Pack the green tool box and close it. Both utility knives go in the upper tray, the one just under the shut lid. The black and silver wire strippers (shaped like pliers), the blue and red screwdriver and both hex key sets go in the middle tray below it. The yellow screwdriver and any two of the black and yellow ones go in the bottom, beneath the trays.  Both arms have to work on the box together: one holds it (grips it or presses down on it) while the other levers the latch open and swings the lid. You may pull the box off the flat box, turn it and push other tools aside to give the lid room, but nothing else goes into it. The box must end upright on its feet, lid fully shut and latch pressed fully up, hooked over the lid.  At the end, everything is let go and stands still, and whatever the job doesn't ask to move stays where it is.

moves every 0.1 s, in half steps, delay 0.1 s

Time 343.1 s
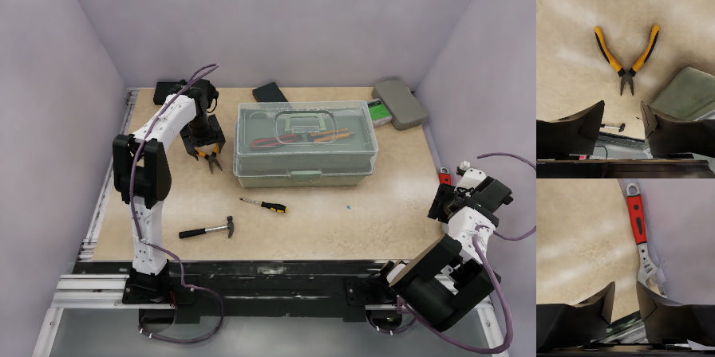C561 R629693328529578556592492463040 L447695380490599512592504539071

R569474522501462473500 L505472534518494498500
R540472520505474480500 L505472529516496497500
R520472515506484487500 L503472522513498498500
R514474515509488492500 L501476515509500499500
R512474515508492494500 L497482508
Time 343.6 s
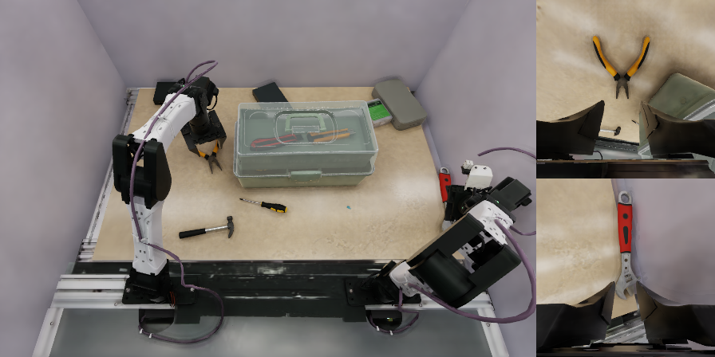C561 R638694329529577557596480479040 L448693383491598518591500542071

R512476515510494495500 L497484501
R511478512508496496500 L496490499
R506486506505498498500 L497492497
R503492503 L497496497
L498500495
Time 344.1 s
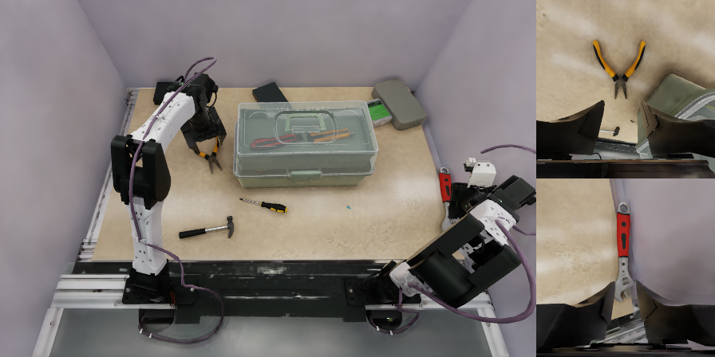C561 R640691331528574560596479481040 L448691385492598520591499542071

L498502495
L498502495
L498502495
L499502497
L499502497
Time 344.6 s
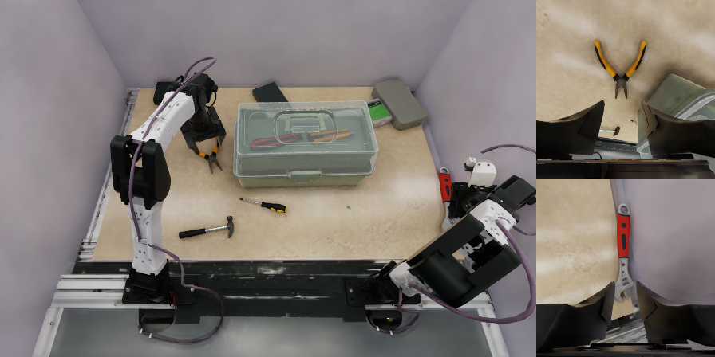C561 R640691331528574561596479482040 L448691384492598520590499543071

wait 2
R506520508 L500524500
R509540518 L499546502
R512560525 L499568504
R511580525 L498584506
R502578520 L499576510
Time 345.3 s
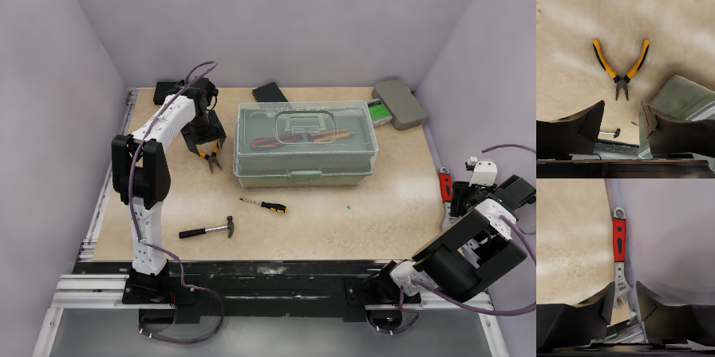C561 R644695334530573562596477481040 L447696384491598519591500542071

R496564518 L500570513
R495550513 L501566511
R496546511 L500568506
R493550508 L499572502
R489554507496502505500 L500576500495500502500
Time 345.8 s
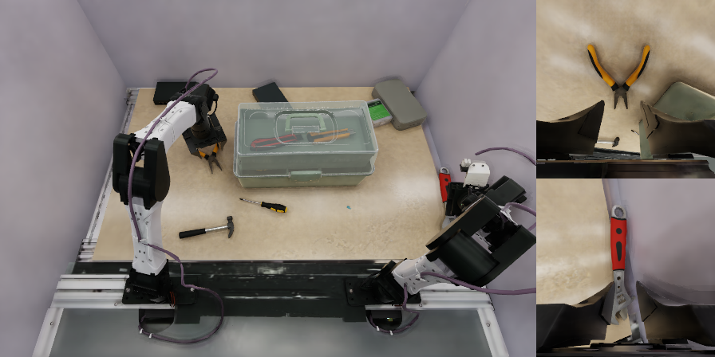C561 R645700338530572562595476481040 L448700386492597523591497542071

R485546501496502507500 L499570496493500502500
R484538499496502507500 L498562493492500504500
R482530496496502507500 L500554494491500501500
R481532493494502506500 L500550494491500501500
R479532493493502508500 L501550492491500501500
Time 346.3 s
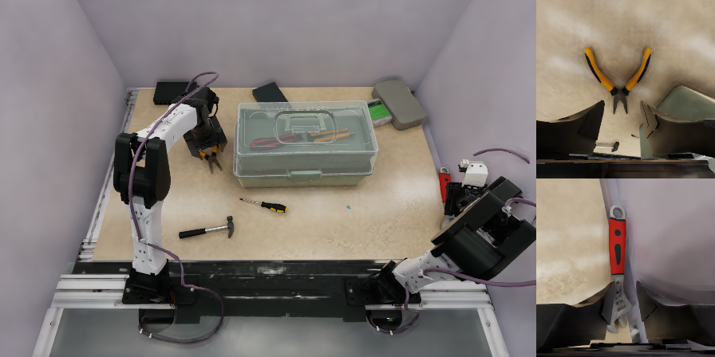C561 R647703339531571563595476481040 L447703386492597524590497543071

R477534492493502508500 L501550492491500501500
R480530491493502508461 L499544491491500501460
R481530489493502508461 L501530492493500502460
R483526488493502508475 L501510498498500499460
R489518488494502506500 L500500500500500500463
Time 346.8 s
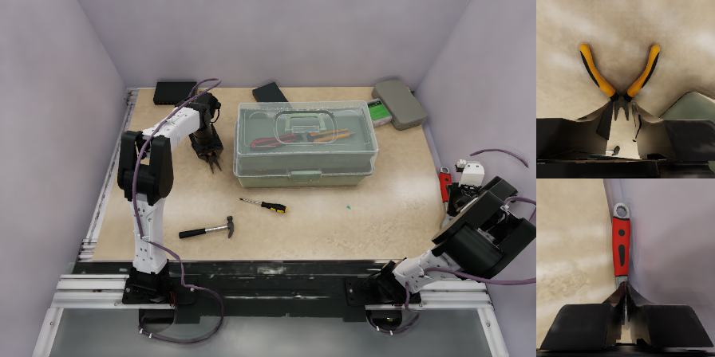C561 R645704340530571563595477481000 L447709385491598520590500543035

R489518488494500506500 L501502498500500500465
R489518488494500506500 L501502498500500500467
R489518488494500506500 L501502498500500500478
R489518488494500506500 L501502498500500500478
R489518488494500506500 L501502498500500500478
